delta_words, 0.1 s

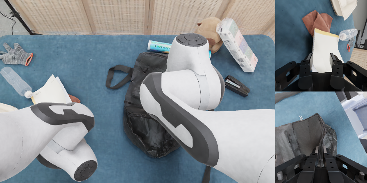R 111 698 172, -3 95 -31, -53 -28 -80, 7. L -315 812 179, -53 64 55, -43 -77 47, 37. Camera 884, 0 93 36, 100 0 0

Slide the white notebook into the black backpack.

R right 2 up 5 away 8 tipnear 3 tipleft 1 close 7 L right 4 down 6 near 3 tipaway 1 cw 3 open 1
